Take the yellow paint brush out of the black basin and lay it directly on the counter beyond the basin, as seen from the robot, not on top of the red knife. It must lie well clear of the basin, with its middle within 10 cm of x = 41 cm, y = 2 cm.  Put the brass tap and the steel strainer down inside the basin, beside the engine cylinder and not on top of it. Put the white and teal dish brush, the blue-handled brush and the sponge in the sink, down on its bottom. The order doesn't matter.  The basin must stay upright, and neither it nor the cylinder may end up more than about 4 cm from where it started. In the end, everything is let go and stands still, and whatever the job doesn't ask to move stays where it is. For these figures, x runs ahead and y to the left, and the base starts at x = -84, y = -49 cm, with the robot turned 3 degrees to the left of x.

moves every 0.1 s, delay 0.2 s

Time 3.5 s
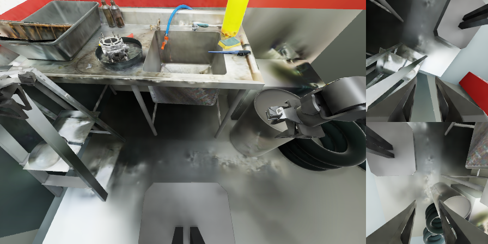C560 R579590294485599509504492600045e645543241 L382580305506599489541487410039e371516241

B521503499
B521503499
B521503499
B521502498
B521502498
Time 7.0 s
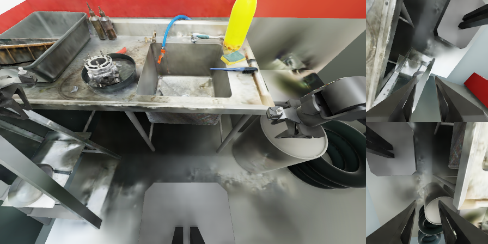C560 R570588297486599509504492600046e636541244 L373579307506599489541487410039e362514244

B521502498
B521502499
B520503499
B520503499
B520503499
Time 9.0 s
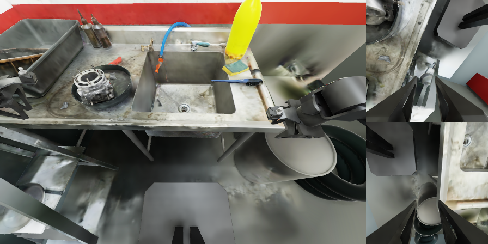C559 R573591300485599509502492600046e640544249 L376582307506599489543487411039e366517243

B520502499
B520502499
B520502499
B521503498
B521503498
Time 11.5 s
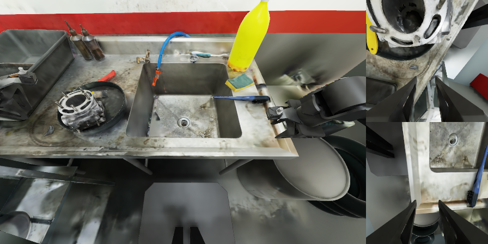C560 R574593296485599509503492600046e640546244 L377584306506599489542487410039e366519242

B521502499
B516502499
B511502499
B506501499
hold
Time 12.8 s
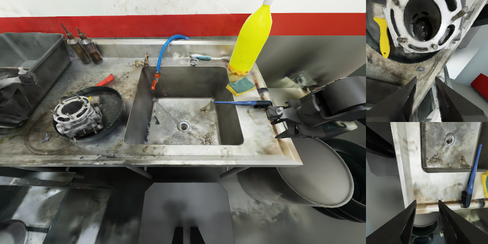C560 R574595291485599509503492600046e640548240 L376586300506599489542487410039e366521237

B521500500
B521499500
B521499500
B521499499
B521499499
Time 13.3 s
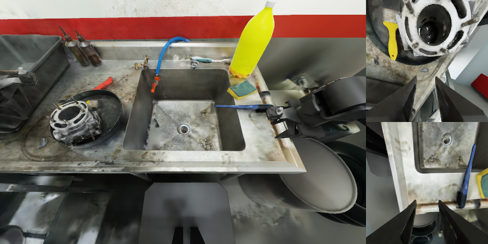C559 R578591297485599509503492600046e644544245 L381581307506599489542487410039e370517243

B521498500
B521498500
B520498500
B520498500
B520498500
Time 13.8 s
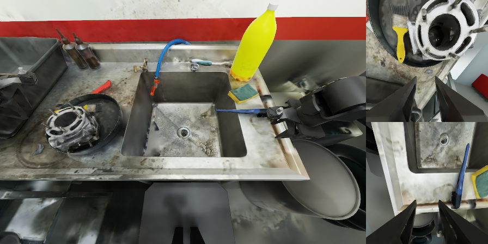C560 R575592295486599509504492600046e640545242 L378582306506599489541487410039e366518242

B521498500
B521498499
B521498500
B521499500
B521499500
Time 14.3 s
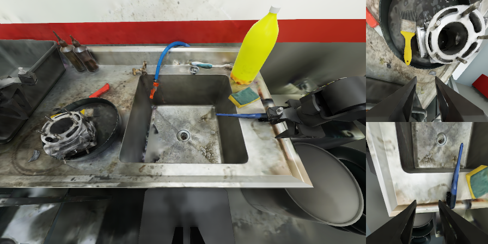C560 R575593295486599509504492600046e640546242 L378583307506599489541487409039e366519243

B521499500
B521498500
B521498500
B521498499
B521498499
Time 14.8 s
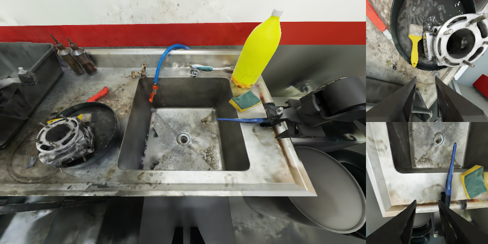C559 R574593302486599509504492600046e640546249 L377583312506599489541487410039e365519249

B521498500
B521498500
B520498500
B520498500
B520498500
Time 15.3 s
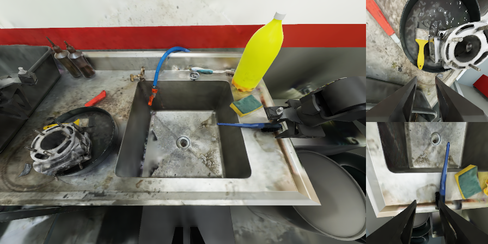C560 R574593295485599509503492600046e641545243 L377583305506599489542487410039e366519241

B521498500
B521499499
B521499499
B521499500
B521498500
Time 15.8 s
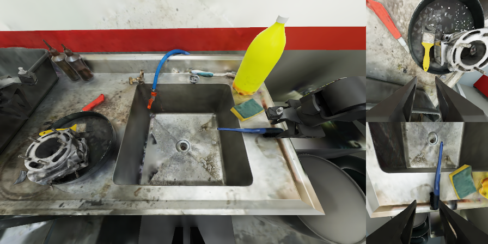C560 R574593298485599509502492600046e641546246 L377583306506599489543487410039e366519242

B521498500
B521498500
B521498500
B521498499
B521498500
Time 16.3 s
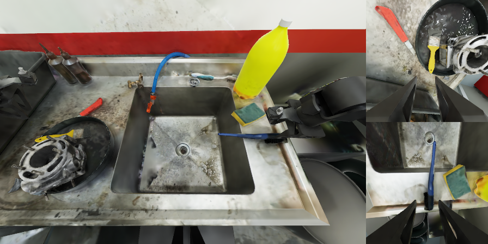C560 R577588300485599509503492600046e643541248 L380579310506599489542487410039e369515246

B516498500
B511499500
B506499500
hold
hold
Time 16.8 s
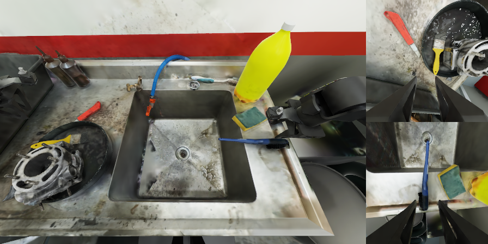C559 R570590296485599509503492600046e636543244 L372581305506599489542487410039e362516241

hold
L503510486499502500500
L507520472498504500500
L507531459497505500500
L504532461500505500500
L503530474
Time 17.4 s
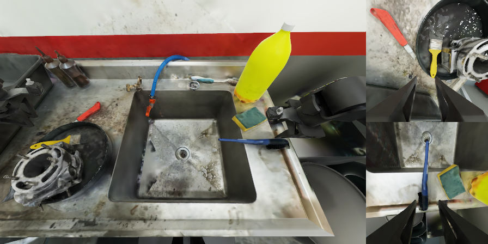C559 R570590295485599509503492600046e636543244 L374589297505599487538486409039e361516238

L502527486500501500500
L501524497
L503523498
L504520501500500499500
L505518502
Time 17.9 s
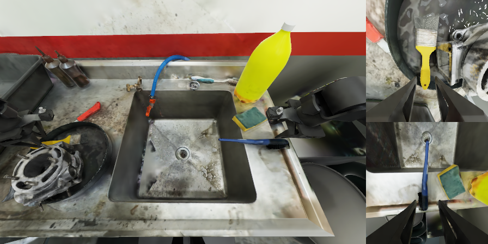C559 R570590295485599509503492600046e636543244 L374603289504599488537487408039e361516234

L501512501501499500500
L501508501
L501504500
L502502500
L502502500
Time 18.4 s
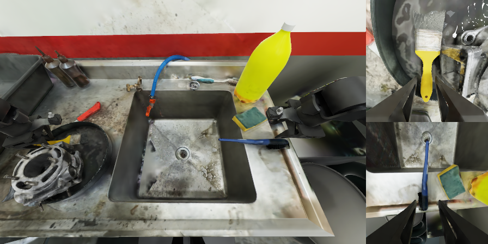C559 R570590295485599509503492600046e636543244 L374607290505599489538488408039e361518236

L502502500
L501502500
L501501501
L502501502
hold
L500500500500500500461
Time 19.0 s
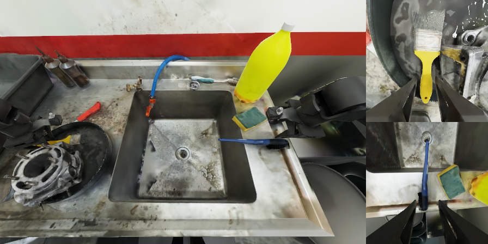C559 R570590295485599509503492600046e636543244 L375608290505599489537488408039e361518236

L499499500500500500461
L499499500500500500475
L499499500500500501478
L499499500500500501478
L499499500500500500478
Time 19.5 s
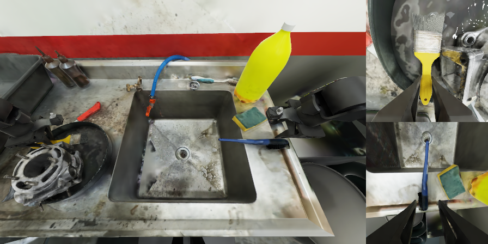C559 R570590295485599509503492600046e636543244 L375608290505599489537488408023e361517235

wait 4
L499477502501499500490
L499454503502499500490
L493445512505495500490
L488450519506490500490
L486472536506485497490
L481485553507480495490
L483500569508476493490
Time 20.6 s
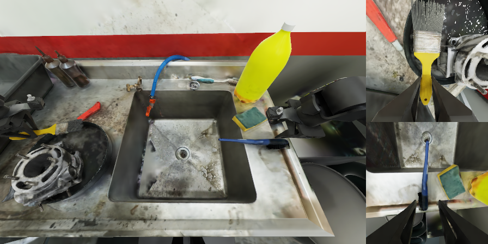C559 R570590295485599509503492600046e636543244 L372590295508599492548490413023e361515235

L487510575508476492490
L490523566505476493490
L491532558503475494490
L494540541500480496490
L497542532500484497490
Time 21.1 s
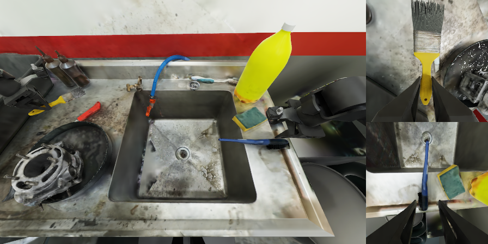C559 R570590295485599509503492600046e636543244 L366599326518598507578490438023e366527252

L500533521500491498490
L501526511500495499490
L501515506501499500490
L503509503501502500490
L504504502
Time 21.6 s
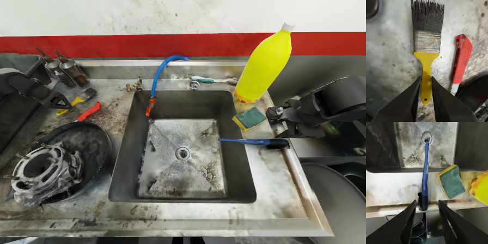C559 R570590295485599509503492600046e636543244 L366614336520597511585488449023e372536264

L504501502
L503500501
L503500501
L503500501
L503500501
L502500501500500500524
L502500501500500500524
L502500500500500500522
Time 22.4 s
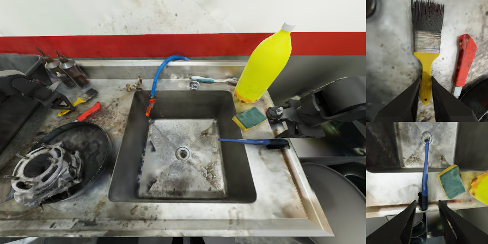C559 R570590295485599509503492600046e636543244 L367615336520597511585488448024e373537265

L502500500
L502499501
hold
hold
hold
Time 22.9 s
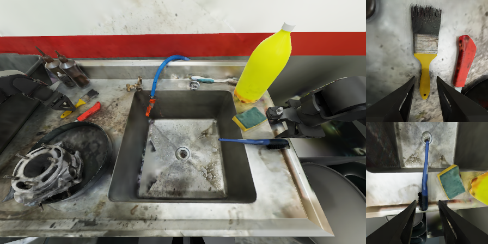C559 R570590295485599509503492600046e635544244 L367615336520597511585488448045e372536265

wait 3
R501518498496501497500 L502478503502502500500
R501536496492503494500 L504456507503504500500
R500549495491504494500 L498436511505505502500
R500550495493503495500e493510513 L490429514506504503500
R501540496495502497500e497499511 L490449510504503502507
R504529499498500497500 L494471506503503501507
R505520505 L494488501501501501504
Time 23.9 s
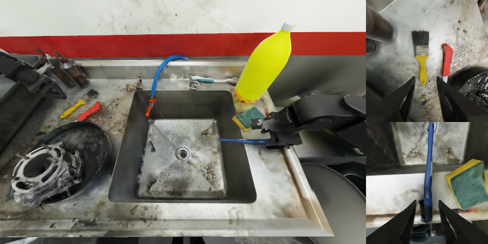C559 R569609293494600500505500600046e633549247 L369593340519597511580491441048e370530263

R502519501 L494494500
R498516498499500500500e499498506 L495494501
R497511497e500494507 L494494501
R502503500 L494494501e499491500
R505499504 L494494501e499491500
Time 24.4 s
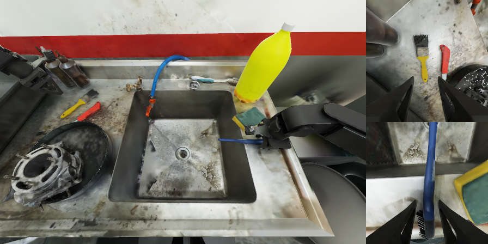C559 R569617294495600501505500600046e632550249 L369592340519598511579491439051e370528263

R505500502 L492496498
R504500502 L492500495
R504500502 L495500497
R504499502 L498501498
R503500502501500499460
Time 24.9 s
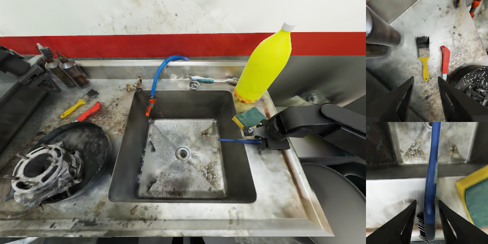C559 R569616294495600502505499600046e632549250 L368590341519597513579492440051e370527263

R503500501501500499460
R501500500500500500468
R500500500499500500478
R501500500500500500478
R500500500500500500478
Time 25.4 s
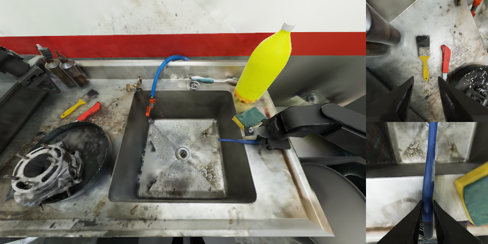C559 R570616295496600502505498600023e632548250 L368590340519597512579492440051e370526263

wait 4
R495485503500500502490 L526496510502508501500
R490470506500501505490 L550492519503517501500
R473459512498503513490 L573491529505524502500
R457456511494504521490e497488520 L583492537506526502500
R442464512492504524490e490498528 L585495537505526501500
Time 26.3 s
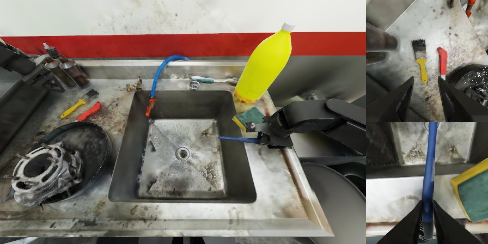C559 R566609295487599496510505599023e631548253 L378589344516598512571497429051e372527267

R432474507489503525490 L577498535505524503500
R421494502488502520490 L572501534504521503500
R421507503490502513490 L571503533503520503500
R421517503493500507490e454535544 L567503532503518503500
R424523504495500502490e449530544 L561503529503517503500
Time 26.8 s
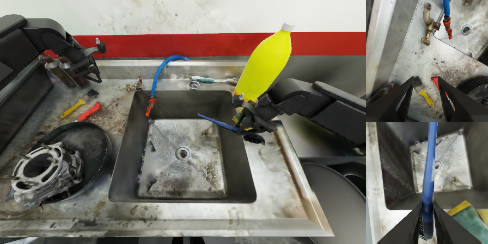C559 R535600299454587483514527595023e622553266 L412590360515598512538506408051e385530283

R432532506497500495490 L541501520503513503500
R432535506498500493490 L527499513502508501500
R435540502498498491490 L510498506501504501500
R438543500499497490490e432515533 L505497504
R445548494501495489490e433510529 L506496503
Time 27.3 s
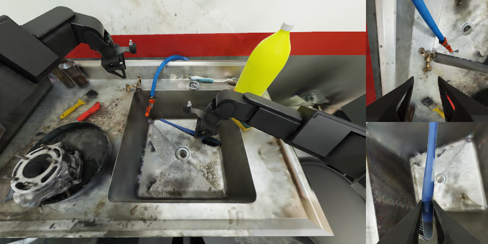C559 R502616301460589479518530594023e595568283 L429592368513598513520510403051e397531295

R452550491503492487490 L507496503
R465553479504488488490 L508496503
R474554470505484489490 L507496503
R494557458505480489490 L507497503
R507561453506478489490 L504498501
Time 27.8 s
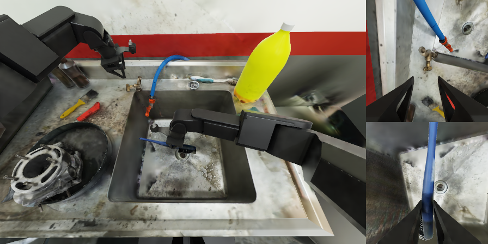C559 R481640295483597483507519598023e567575291 L429592368513598513520510403051e397531295

R512563457505480490490
R511566463505483491490
R507561476504489493490
R505556482502492495490
R501543492502495497490 Le500494501
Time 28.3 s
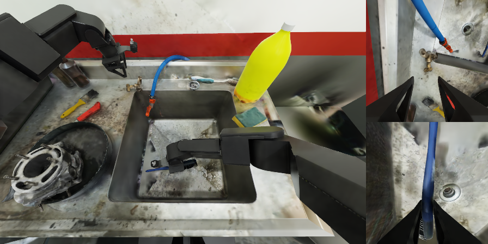C559 R487671279502600492478508597023e554582286 L430592368513598513519510402051e398530296

R497534495501498499490 Le500494501
R490519494500498502490 L498499500
R487509492499498503490
R488502493499499503490
R492500493
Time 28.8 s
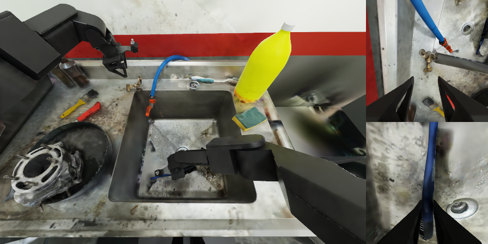C559 R487686278502600495473506596023e545586282 L431592368513598513519510402051e398529296

R494500493
R493499492
R494499493 L498500500
R493499493 L498500500
R494499494500499501524 L497500500
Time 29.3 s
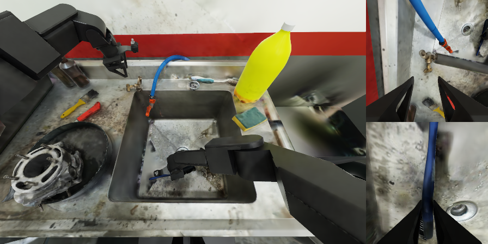C559 R486686277502600495473506596023e544586282 L431592368513598513519510402051e398529296

R495499497500499501524 L498499500
R497499498500499501522 L498499500
R498499499500500501505 L498499500
hold
hold
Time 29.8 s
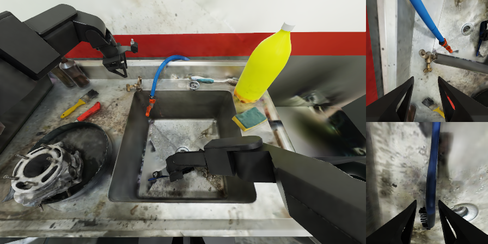C559 R485686276501600494472506596045e544586282 L430592368513598513519510402051e398529296

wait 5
R494468500500498503500 L499516498499501498500
R488438501500497507500 L497533495498501497500
R493422520502500507500 L500543494497501497500
R507425545507504501500 L505549493496502497500
R513452544506505498500e526481517 L515539497497501497500
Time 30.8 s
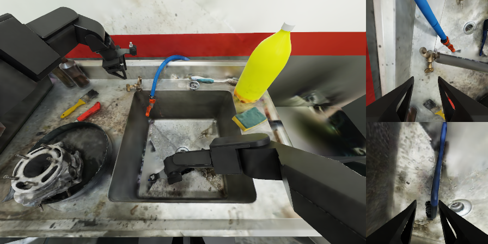C559 R483670275499600494469505595045e550584285 L427599368514598514518511402051e399531296

R514476531504505497500e516489509 L517531501
R509493514501504497500 L514526501499501498500
R506497507 L510526498
R503497507 L508520496498501500500
R503497508 L509515496
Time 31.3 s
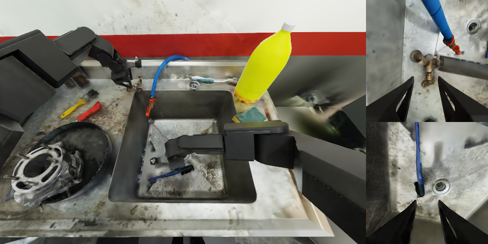C559 R487658286503600500475501597045e558578290 L430611370517598514517511402051e404535299

R503497508 L510511497
R503497508 L510510497
R503497507 L508509496
R503498505 L507508496
R502499502 L507508496
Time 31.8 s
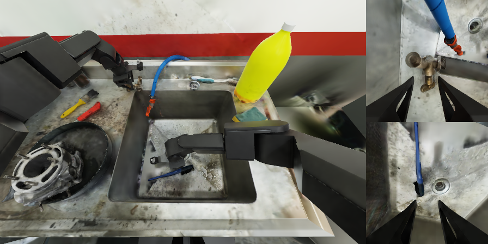C559 R488657287503600500475501597045e558578291 L431613370517598513516511402051e406536299

L507507497
L505505498
L501502499
L499501499500500500460
L499500500500500500460
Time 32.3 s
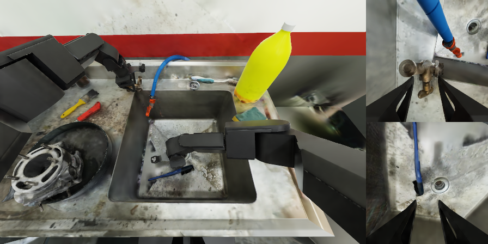C559 R488657288503600500476501597045e559578291 L433615369517598512516509402051e407537300

L499500500500500500462
L499499500500500500483
L499499500500500500485
L499499500501500500485
L499499500500500500485
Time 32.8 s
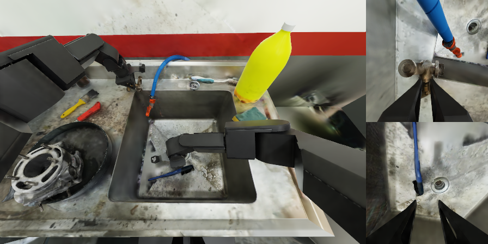C559 R488657288503600500476501597045e559577291 L433615369517598512516509402016e406537300

hold
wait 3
R503481515503502501500 L504479492502506499490
R507462529506503502500 L509459484505511499490
R514449548509504501500 L501446464507519499490
R519448555509506500500 L493443448507525501490
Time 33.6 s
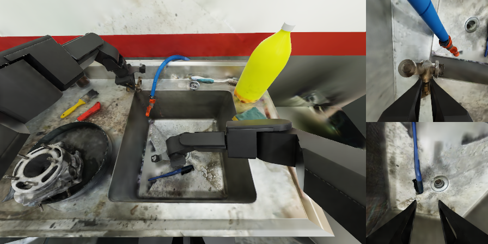C559 R490651293503600503478498597045e562574293 L434611365517598511509509401016e401536295

R522453556509507499500 L486452436505524504490
R524457556508507498500e517458521 L484462432503521506490
R525460556506506497500e513454521 L480475430502518507490
R528461561507505496500 L475483430502515508490
R532468559506507495500 L468492431501512509490e466478447
